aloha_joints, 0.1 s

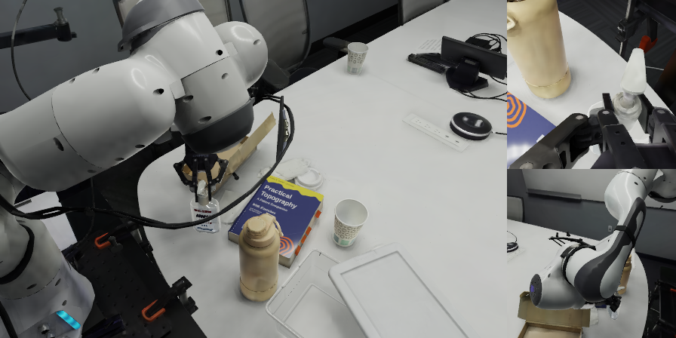R joints -32 64 59 -113 -63 75 11, 376 53 177, -46 -65 -61, -82 58 0, 27. Camera 55 -498 888, 47 54 -70, 75 -66 0
[-0.560, 1.113, 1.031, -1.977, -1.098, 1.303, 0.198, 0.31]

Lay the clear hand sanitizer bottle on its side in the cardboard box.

[-0.594, 1.080, 1.084, -2.027, -1.080, 1.332, 0.241, 0.00]
